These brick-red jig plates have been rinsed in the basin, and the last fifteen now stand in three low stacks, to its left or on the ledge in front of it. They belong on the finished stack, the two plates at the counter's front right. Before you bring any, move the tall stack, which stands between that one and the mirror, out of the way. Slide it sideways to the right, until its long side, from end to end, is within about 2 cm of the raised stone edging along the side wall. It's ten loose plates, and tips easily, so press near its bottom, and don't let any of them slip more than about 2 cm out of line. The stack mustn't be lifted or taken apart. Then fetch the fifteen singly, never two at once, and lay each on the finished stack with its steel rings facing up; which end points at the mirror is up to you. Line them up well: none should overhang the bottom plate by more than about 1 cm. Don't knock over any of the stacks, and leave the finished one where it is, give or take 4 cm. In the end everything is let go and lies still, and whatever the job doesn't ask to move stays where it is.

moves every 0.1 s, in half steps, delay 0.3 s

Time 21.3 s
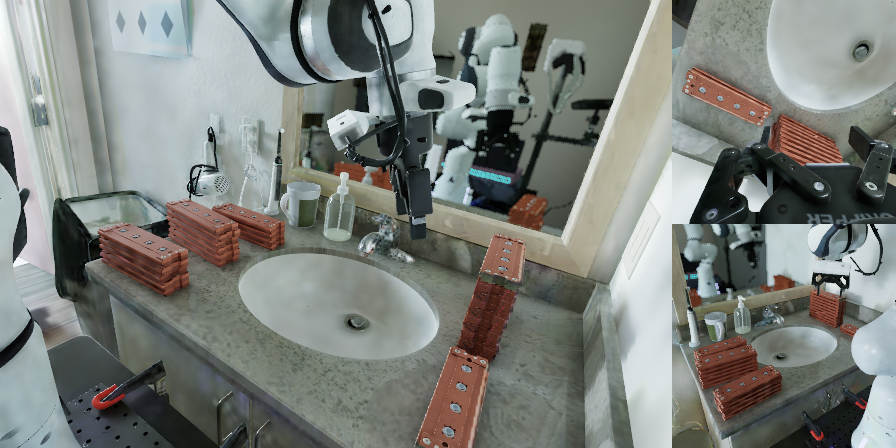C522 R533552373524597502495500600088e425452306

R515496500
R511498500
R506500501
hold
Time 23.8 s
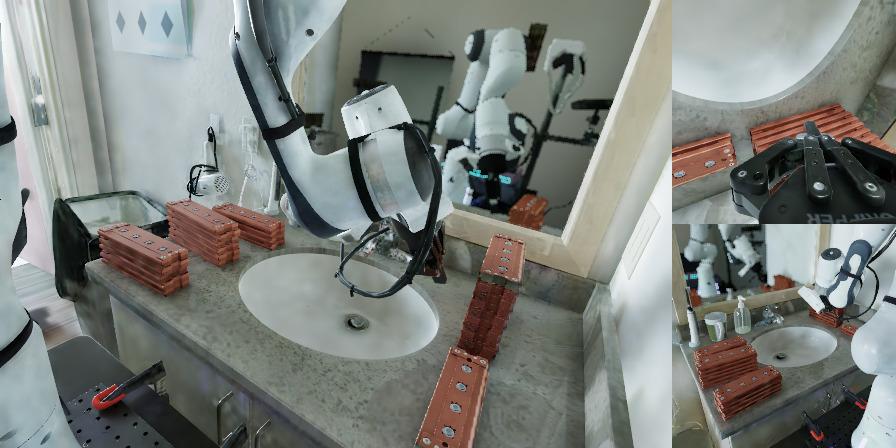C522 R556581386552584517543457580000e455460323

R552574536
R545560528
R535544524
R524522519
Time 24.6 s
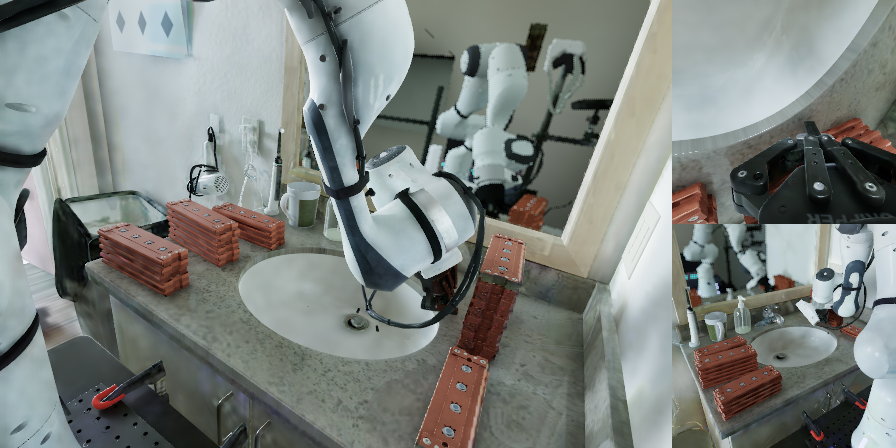C522 R566599391552584516545457578000e469471337

R501492509
R499494506
R500496504
hold
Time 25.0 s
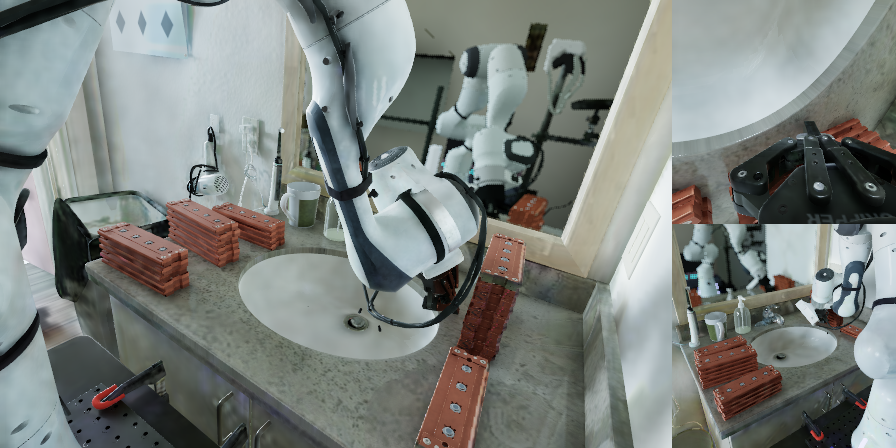C522 R567598392553583517545456578000e469472338

hold
hold
hold
R503502497
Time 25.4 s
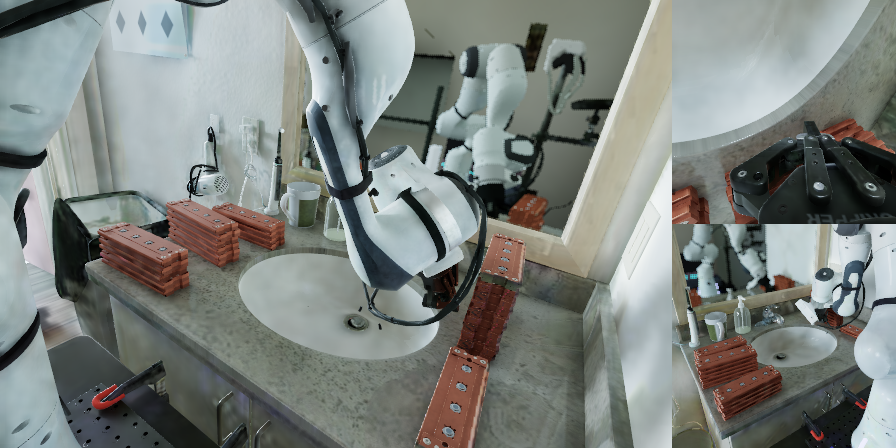C522 R567598392553583518544455578000e469472338

R506506496
R511512496
R513516495
R514518493
R516518494
R517516492
R516516489e507518520
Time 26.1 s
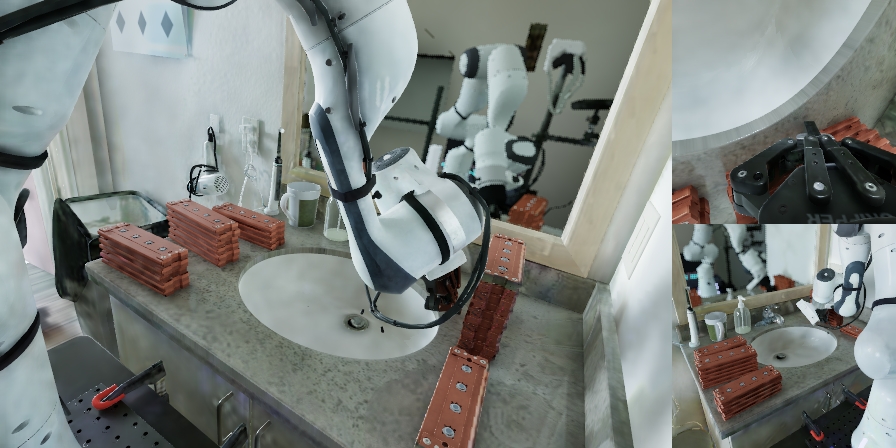C522 R568599391553583517545455577000e469473338

R516518487e508518523
R514518487
R516522487
R518522484
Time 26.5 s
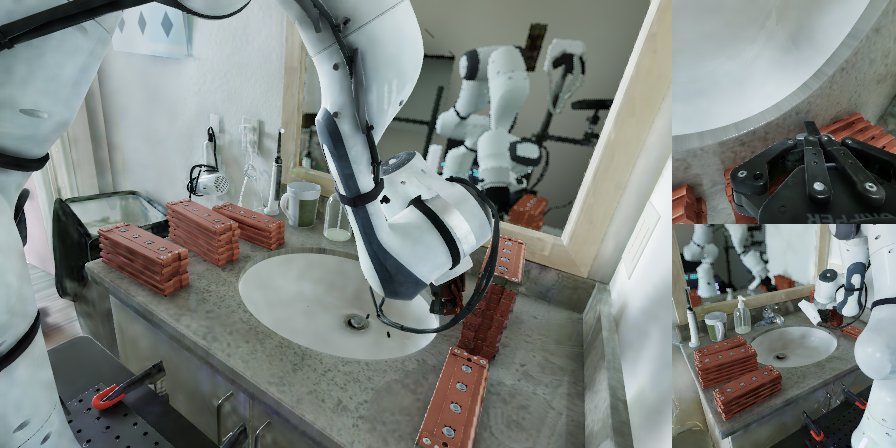C522 R570599390553583519544454578000e470474340

R521522481
R526520476
R531520474
R535520469
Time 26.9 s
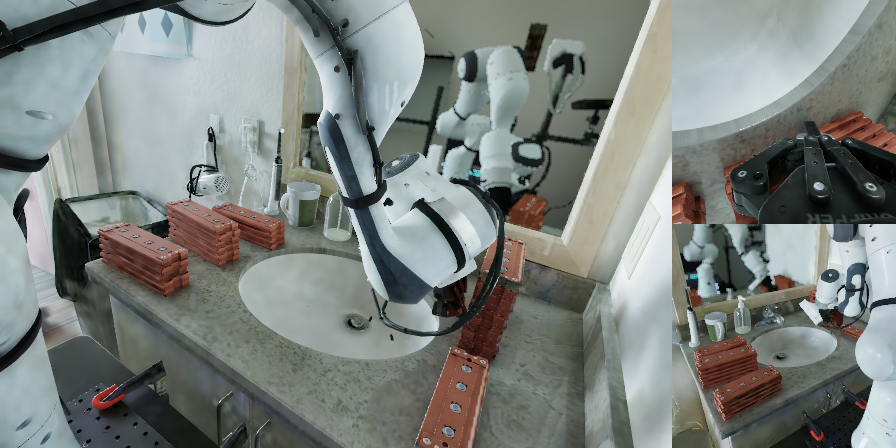C522 R570599389553583520543454577000e470475340

R538520466496504500500
R539522465494504499500e524518495
R540522463494504499500e524518495
R540522463492504499500
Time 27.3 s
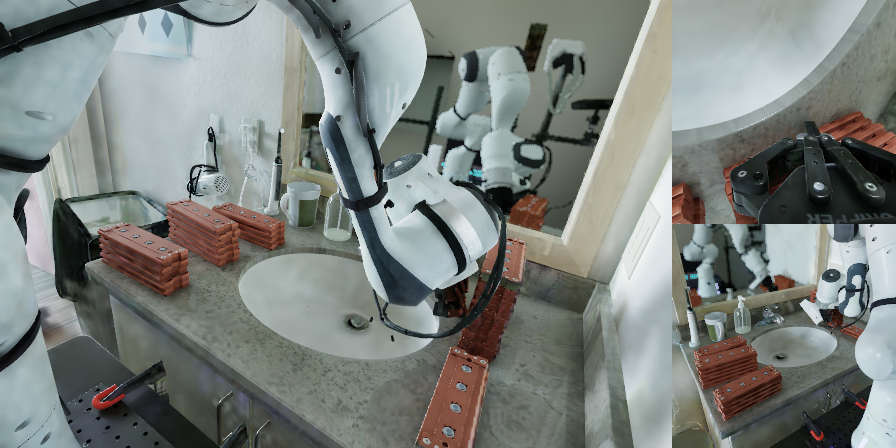C522 R571599389552583521544453577000e471475340

R538520462492504499500
R539518460492506499500
R539518460492506499500
R542518459492506499500
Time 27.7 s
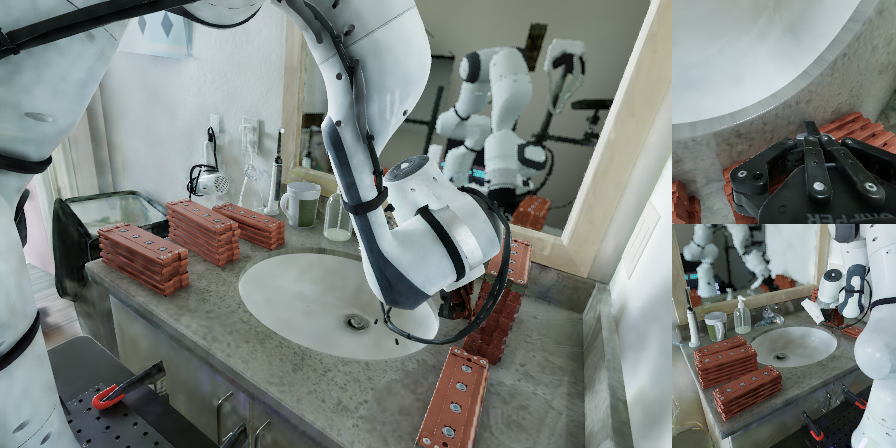C522 R573599388553582521544453577000e472475339

R542518457492506499500e528512475
R542520457492506499500
R543522455490506498500
R543524455490506498500
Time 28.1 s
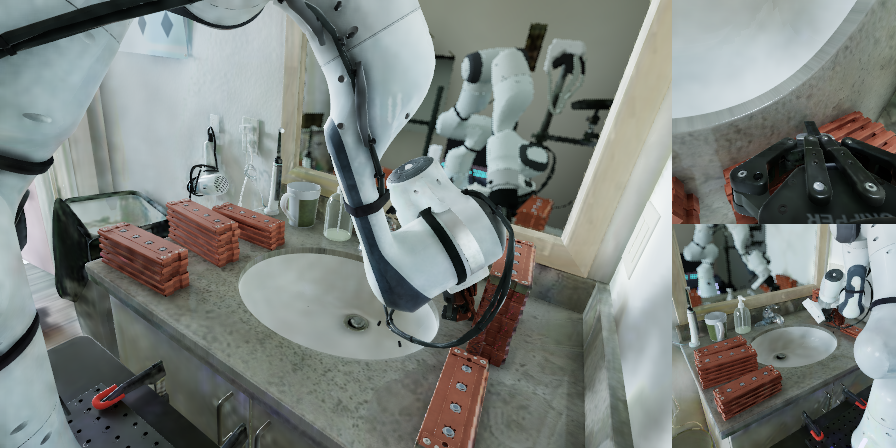C522 R575599388553582521544452576000e473476338

R542520457488504497500
R540520456489504500500
R540524456489504500500
R541522455489506500500e523512482
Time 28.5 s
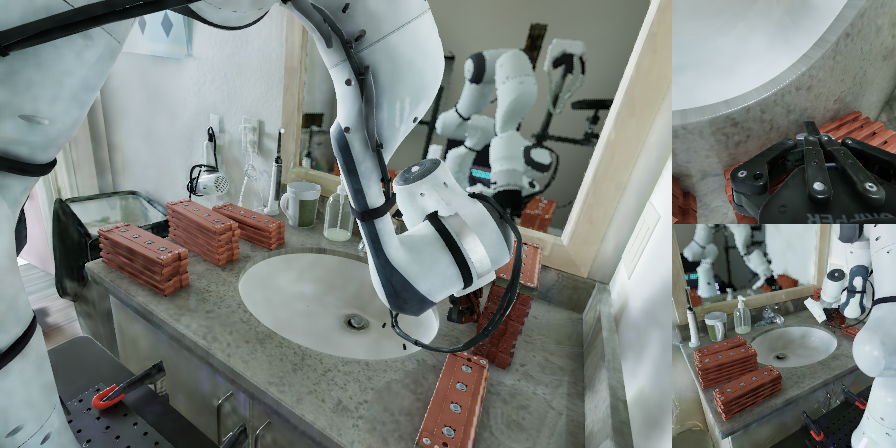C522 R577599386553582521545451575000e475476336

R541522455487506499500
R540526456487506499500
R539522456489506500500
R540520456489508500500
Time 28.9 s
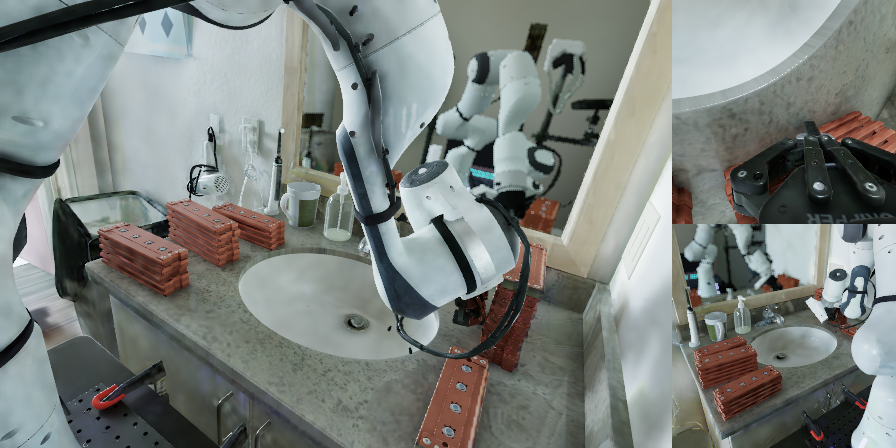C522 R579599385553582521545451575000e477476334

R541520455489508500500
R541516455489508500500
R541516455489508500500
R541520455489506500500
